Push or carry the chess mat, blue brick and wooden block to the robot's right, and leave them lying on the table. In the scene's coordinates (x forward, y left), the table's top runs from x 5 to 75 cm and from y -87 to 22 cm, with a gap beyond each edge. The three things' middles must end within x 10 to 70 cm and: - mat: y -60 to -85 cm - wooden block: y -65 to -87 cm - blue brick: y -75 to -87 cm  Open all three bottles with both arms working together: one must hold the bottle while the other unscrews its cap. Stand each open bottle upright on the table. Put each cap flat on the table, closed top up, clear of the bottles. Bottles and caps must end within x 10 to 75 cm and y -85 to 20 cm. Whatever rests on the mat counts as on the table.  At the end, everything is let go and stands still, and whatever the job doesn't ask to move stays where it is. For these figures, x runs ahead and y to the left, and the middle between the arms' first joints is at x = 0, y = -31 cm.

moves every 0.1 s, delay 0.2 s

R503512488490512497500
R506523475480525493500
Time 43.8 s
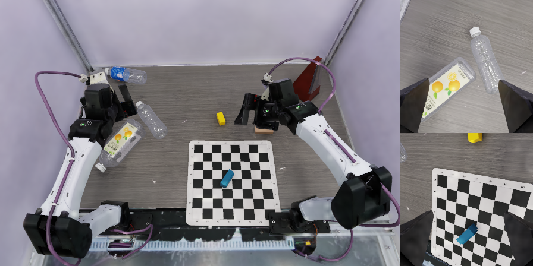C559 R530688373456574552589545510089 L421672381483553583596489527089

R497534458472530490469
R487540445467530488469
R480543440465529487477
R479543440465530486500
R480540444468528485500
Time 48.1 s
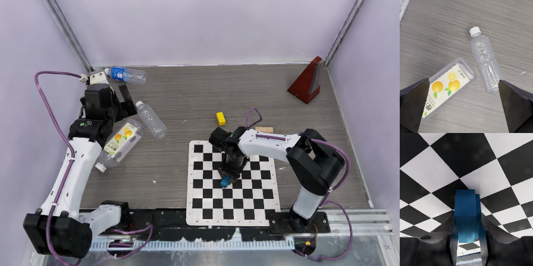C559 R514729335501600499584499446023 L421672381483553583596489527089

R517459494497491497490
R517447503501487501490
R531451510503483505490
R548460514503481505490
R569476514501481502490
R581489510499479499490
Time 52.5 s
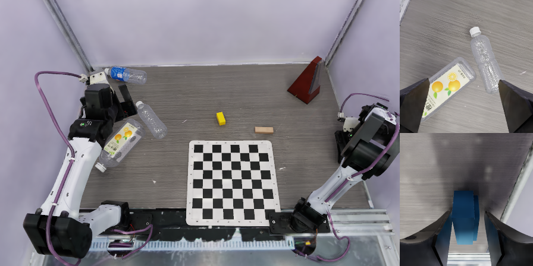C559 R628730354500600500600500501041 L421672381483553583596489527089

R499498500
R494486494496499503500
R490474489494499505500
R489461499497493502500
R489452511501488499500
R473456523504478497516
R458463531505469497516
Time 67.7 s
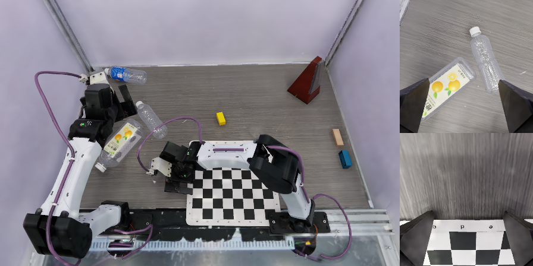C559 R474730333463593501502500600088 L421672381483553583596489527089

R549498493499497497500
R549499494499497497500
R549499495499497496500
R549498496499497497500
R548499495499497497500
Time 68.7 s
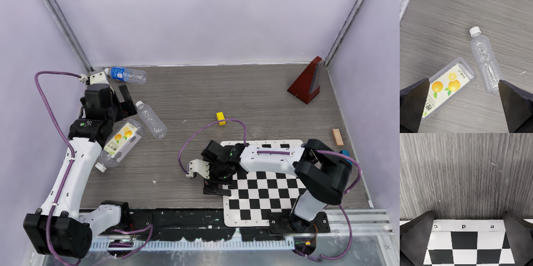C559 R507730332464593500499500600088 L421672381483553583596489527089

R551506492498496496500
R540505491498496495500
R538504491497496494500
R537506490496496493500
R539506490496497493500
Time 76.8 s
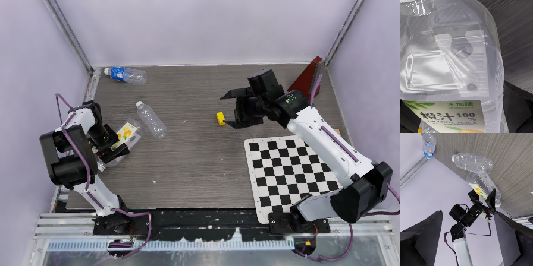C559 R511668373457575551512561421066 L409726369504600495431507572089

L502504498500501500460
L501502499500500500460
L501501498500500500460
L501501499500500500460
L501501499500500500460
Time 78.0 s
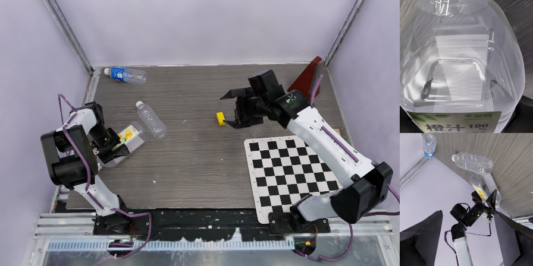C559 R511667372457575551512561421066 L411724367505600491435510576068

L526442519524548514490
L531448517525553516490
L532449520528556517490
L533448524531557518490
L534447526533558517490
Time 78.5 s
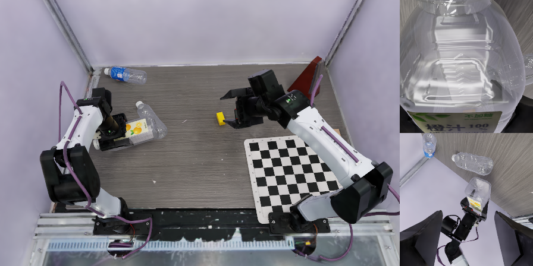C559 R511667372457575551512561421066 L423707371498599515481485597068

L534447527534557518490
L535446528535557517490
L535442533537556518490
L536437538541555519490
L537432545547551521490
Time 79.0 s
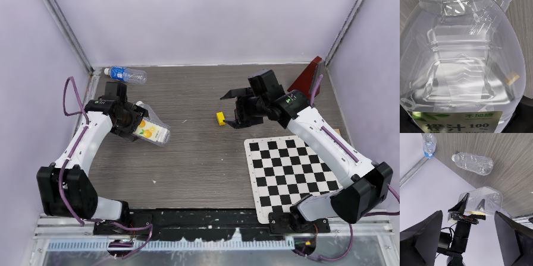C559 R511667372457575551512561421066 L438695375504590544549460578068

L538430549552547523490
L541435547557543525490
L543442543560539526490
L545457534562536528490
L545462530563533528490
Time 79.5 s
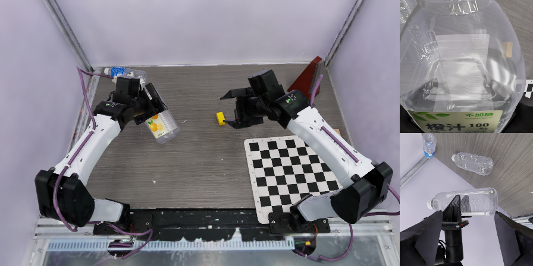C559 R511667372457575551512561421066 L454684385523568570589456514068

L545461528566531527490
L545456527568530525490
L545456526569529524490
L547461523568530524490
L547472519563530524490
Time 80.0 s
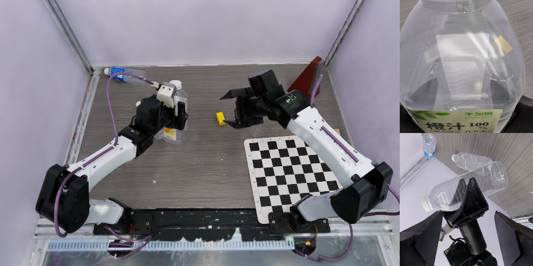C559 R511667372457575551512561422066 L472690388544536582589496454068

L547477516559531523490
L541480516552527519490
L536484515545524515490
L527478513536518509490
L521472512529513504490
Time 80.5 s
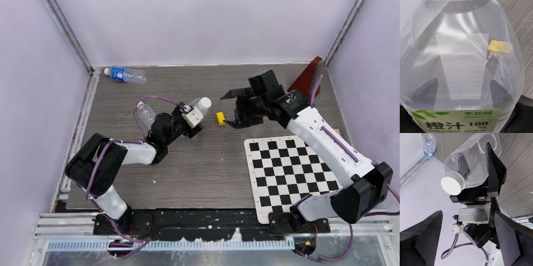C559 R511667372457575551512561422066 L488704393569517571556551434068

L514469511521508501490
L510468511516504498490
L507467510513503496490
L506467510512502495490
L505467510512501495490
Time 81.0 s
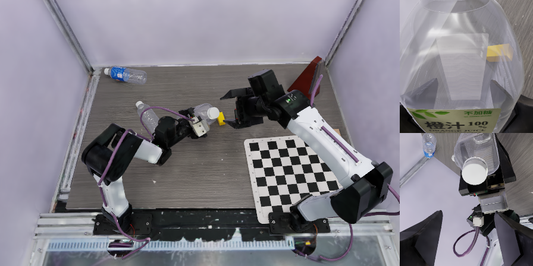C559 R511667372457575551512561422066 L492706393575512565545563437068

L505467511512501495490
L504469510511501495490
L502476507509500496490
L501486503505500498490
L499495501
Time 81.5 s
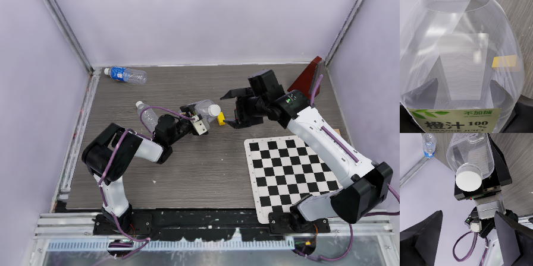C559 R511667372457575551512561422066 L494700395577505564545567441068

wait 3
R497503504
R493506508500499499500
R488513514
R483520521
R481522523
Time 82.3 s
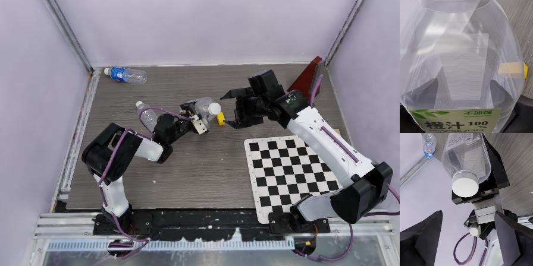C559 R510668373457575551513561421066 L494697395577501564546568443068

R482521521
R486515516
R489511512
R492507509
R495506507
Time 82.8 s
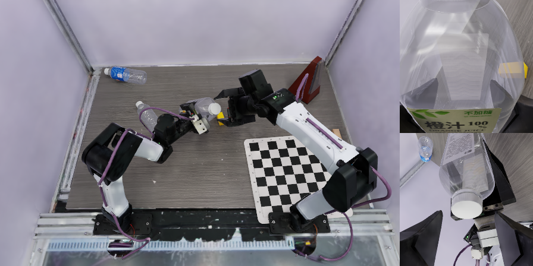C559 R506675378457576550514560421066 L494697395577502564546568443068

R496506506
R497506505
R497507505
R497507505
R497506504
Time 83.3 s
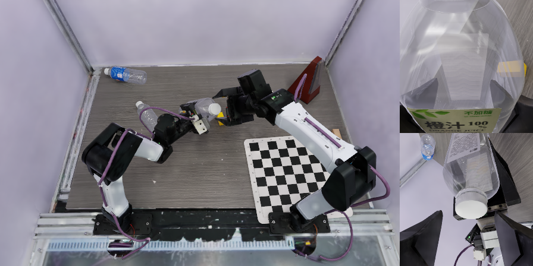C559 R505675379456574551514561422066 L494698395577503564546568443068

R498504503
R500500501500500500460
R501499501500500500460
R501499500500500500460
R501499501500500500462
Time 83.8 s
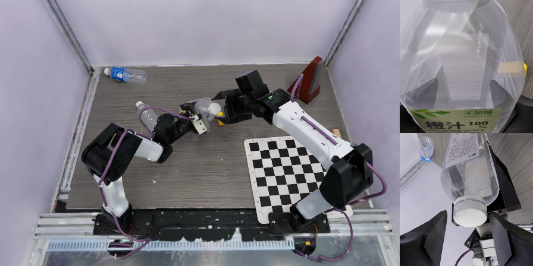C559 R504677380457575550514560422039 L494697396576502565547568443068

R500499501500500500462
R501499501500500500462
R500498501510482488490
R500497501521464476490
R498496500530448465490
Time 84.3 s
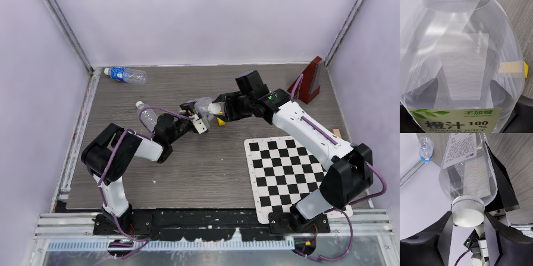C559 R504677380457575550515561422038 L494697396576502565547568443068

R500496499535439459490 L502501498
R501496496537435456490 L502501498
R503496496539433454490 L503501497
R504497496540432453490 L503502497
R504497496541432453490 L502502498
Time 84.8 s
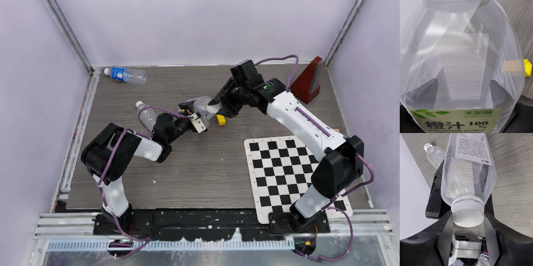C559 R502676382456575550572562469038 L493697396575502566547568444068

R504497495540432453490 L502501498
R504497495540433453490 L502501499
R504498496539433452490 L501501499
R503499497539433452490
R503499497539433452490 L500498500
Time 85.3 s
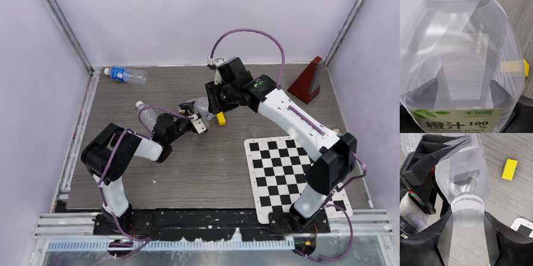C559 R502675380456574551583511555038 L493698396576503565546568443068

R503499497539433453490 L500497500
R504499497539433454490 L500498500
R504498497539433454490 L501497500
R505497498539433454490 L501497500
R505497498540433454490 L500497500
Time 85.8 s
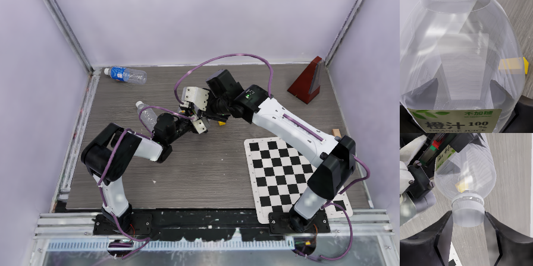C559 R501676379457575550509449585039 L493698396576504565545568443068

R507493497529451466490 L500497500
R508486493519469479490 L498499501
R510482491510485489490 L498500501
R514479488505493495490 L497504501
R514483489503497497490 L498507501497499501490
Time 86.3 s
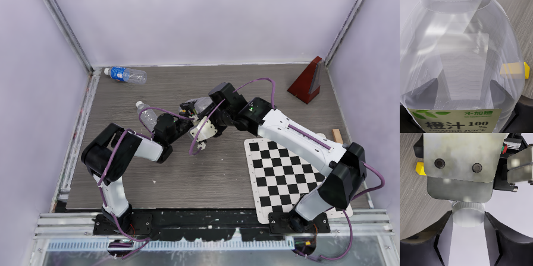C559 R502675377456575549440435547039 L494696396577500564546569444068

R512486491 L498508501497499501490
R509490493 L498508500497500502490
R506492495 L498508501497499502490
R505492495 L498507500497500502490
R505491495 L499507500497500502490
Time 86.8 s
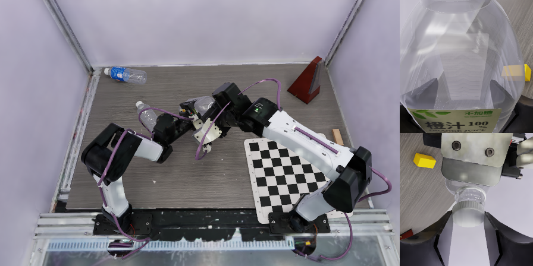C559 R504673375457576550436436542039 L494696396577499564547569445068

R504491496 L499506500
R503491497 L499504500
R501494499
R499497500
R498499501
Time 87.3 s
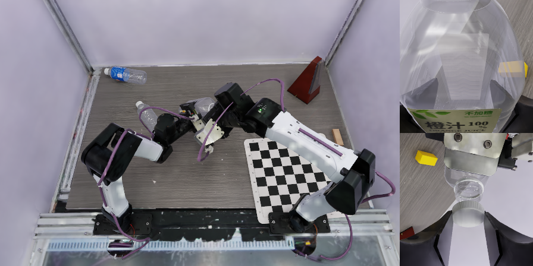C559 R505671374457575550436436542039 L494698395577503564546568443068

R498498501 L500498500
R498499501 L500498500
L500498500
L500498500
L500498500
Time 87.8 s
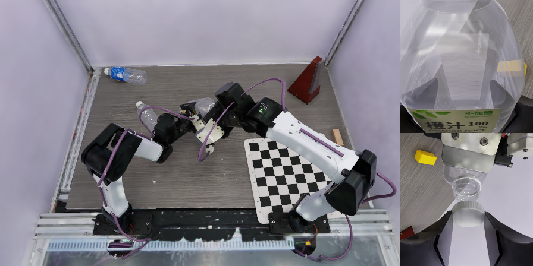C559 R505670374457575550436436542039 L494698395577503564546568442068

L500498500
L500498500
L500498500
L500498500
L500498500
L500498500
L500498500
L500498500
L500498500
R511503496496512502490 L501501504499499499490
R522505491491523504490 L501503507496499498490
R526512479486537507490 L503505520491496494490
R527518468482546510490 L506507534486493490490
R520531459478554511490 L511508553480488485490
R517542456475559512490 L514514564475485481490
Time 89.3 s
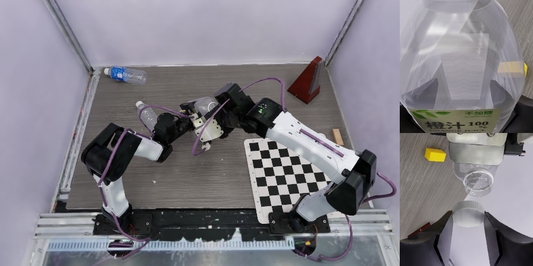C559 R509672371465577553451437560038 L495696399576501565550564441068

R514551458472564511490 L516515571471482478490
R512557458471566510490 L516515574469480476490
R511555458471567510490 L516510573472481475490
R509551458472568511490 L516506571474482475490
R506549458472567511490 L514507562480485478490
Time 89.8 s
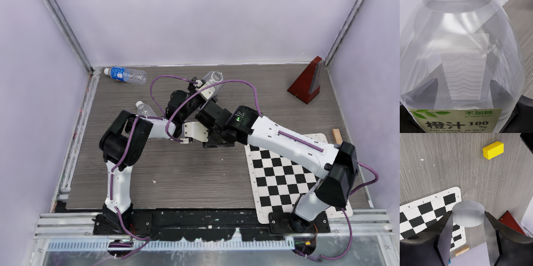C559 R509687358484588544504456590038 L503693422566499575570537439068

R502548458471567512490 L512508554484487482490
R503550462471563511490 L507520538488491488490
R509553466471560509490 L504529526491493492490
R516557471475550505490 L500538515492495497490
R515557475480540503490 L499541509493496499490
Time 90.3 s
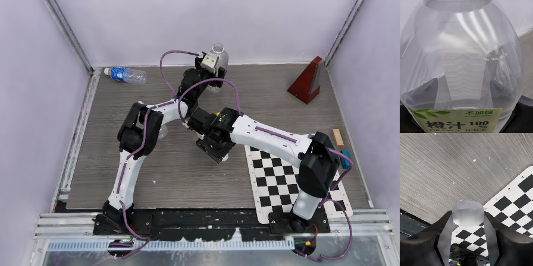C559 R509705346495598520575491565038 L510690443554495584584507446068

R512552480486527501490 L498533507495497500490
R510547484489517499490 L498525506497497500490
R509540488492510498490 L498517505
R510535489493507497490 L498514505
R512526489494505496490 L498511505
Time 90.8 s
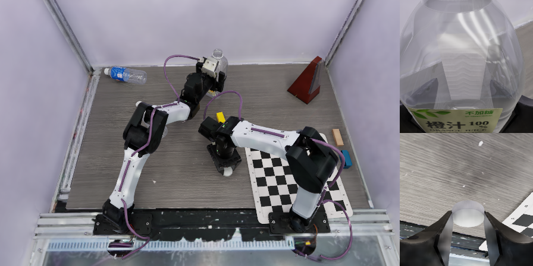C559 R512722341497600506592500539038 L510700444553501585585504447068

R513520489494504496490 L498510505
R513514490495503496490 L498510505
R514511490495503496490 L498511504
R514509490495503495490 L499510504
R514508489495503495490 L499504503
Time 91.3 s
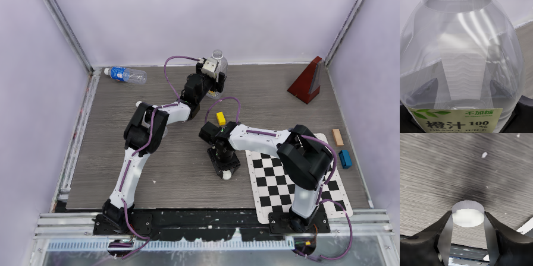C559 R512728341497600505593501537039 L510702444552501585585504448068

R515508489494503495490 L500502502
R515508489494503495490 L500502501
R514507490495502495490
R511505492496502496490
R506501494497501498490
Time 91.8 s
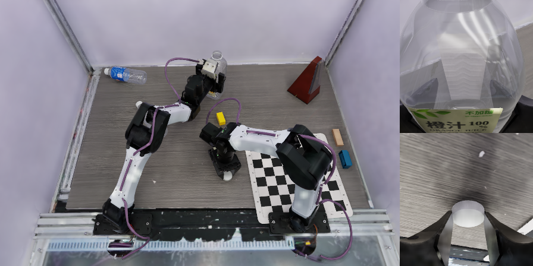C559 R514730340498600504594501535039 L509703445551500586586503449068

R503500496
R503500497
R502500498
hold
hold
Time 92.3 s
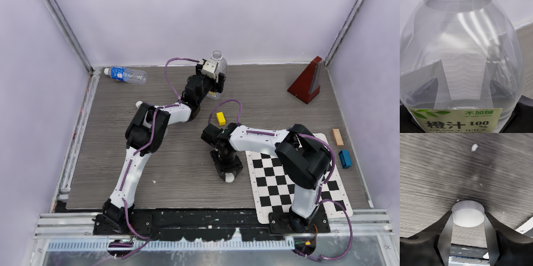C559 R515730339500600501594500534039 L509703445551500586586503450068

hold
hold
R500500500501499500522 L500501500499501501521
R501500500501499500522 L500501500499501501522
R501500500501500500521 L500501499499501501520
R499499502
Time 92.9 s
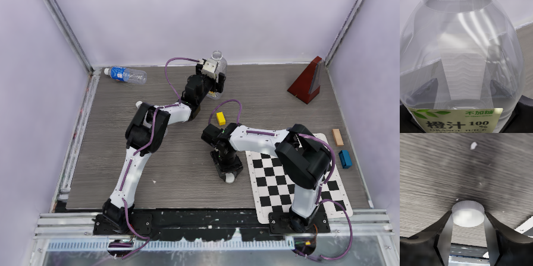C559 R516731338500600500594500534057 L509703445551501586586503449086

R497498503 L500498500
R497498503 L500497500
R497498503 L500497500
R501486496498502499500 L497490493504500498500
R504475489495504497500 L494484487506500496500
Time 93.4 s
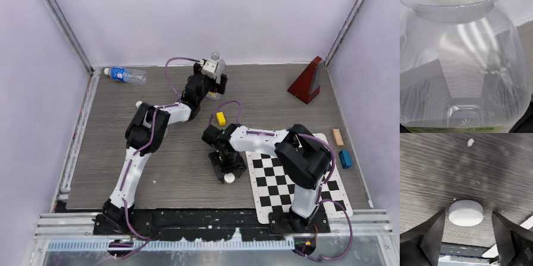C559 R516731338501600500594499534059 L509704445550502586586503450088

R495455497495515505500 L485487472504500497500
R483438509499525513500 L478485461503500497500
R477424528502541524500 L469487452496497498500
R477418541503552529500 L464491451491494498500
R482418549502561532500 L454502447477487499500
R484420553501566534500 L445517444465481501500
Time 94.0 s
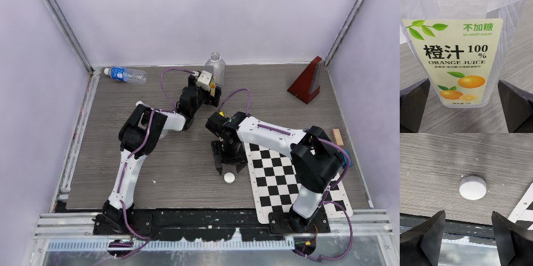C559 R513712344486599501599514503059 L500712431550512586586502450088

R486420554501568536500 L437512444455475502500
R487418558503569538500 L431505445451470502500
R488416556506564537500 L429497446449468501500
R489415554508559536500 L430493447448467501500
R488426542508545530500 L432495449448467501500
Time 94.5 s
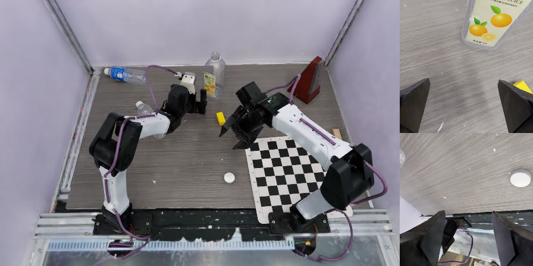C559 R514690359464590523567542439059 L483710415532545583595487471088

R489437534508534524500 L433501446446467501500
R492456524507521516500 L433512441444468502500
R493469517507512511500 L436521437442469502500
R495476512507506507500 L440532445443471501500
R495478510507503506500 L444533453446472500500
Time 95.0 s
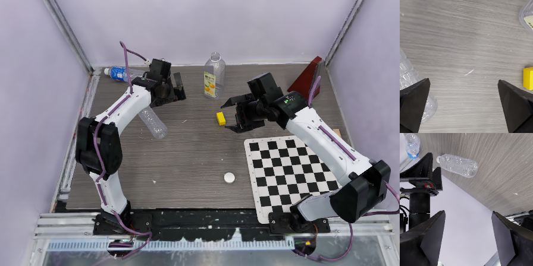C559 R512673370458579545519556419059 L459700408506581558596480518088

R495479509507502505500 L454526468458477499500
R495479508508502504500 L464518479469482499500
R495480507507501504500 L481510479479489499500
R497483505506501503500 L494504480486495500500
R498490502504500502500 L502502479490498500500
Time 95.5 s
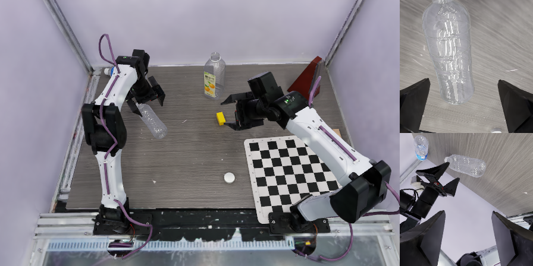C559 R511670372457577548514558420059 L438709404496599515585496553088

R499498501 L504501483492499500500
R499503500 L504501486494499500500
R500505499 L504501488494500500500
R500505499 L504502490495500500500
R500505499 L504502492496500500500
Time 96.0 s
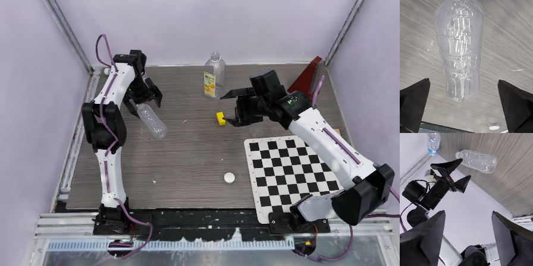C559 R511666373455572553511563423059 L437710402496600509583499556088

R500505499 L503502496
R500505499 L501502498
R500505499 L500502500
R500505499
R500505499
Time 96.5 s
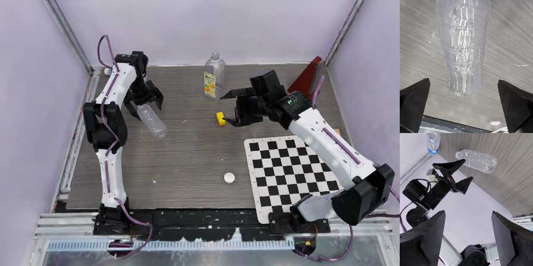C559 R510666373455572553511563423059 L438710399496600504583501556088

R501504499
R501504499
R501504499
R501504500
R501504500
R501503500
R500503500
R500502500
R500502500
R500502500
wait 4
L500505506503499500500
L501511512506497500500
L501522510505496500500
L500531505503496500500
L500533501
